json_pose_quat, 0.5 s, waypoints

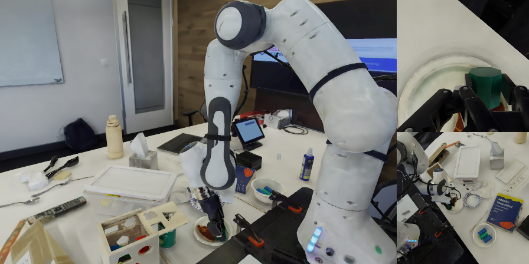R 299 47 33, -35 -20 -91, -57 82 4, 40. Camera -111 556 653, 69 -63 -34, -67 -75 3
{"arm": {"position": [0.299, 0.047, 0.033], "rotation": [0.204, 0.296, -0.932, 0.043], "gripper": 0.040}}

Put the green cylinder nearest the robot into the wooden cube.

{"arm": {"position": [0.315, 0.055, 0.078], "rotation": [0.203, 0.297, -0.932, 0.043], "gripper": 0.000}}
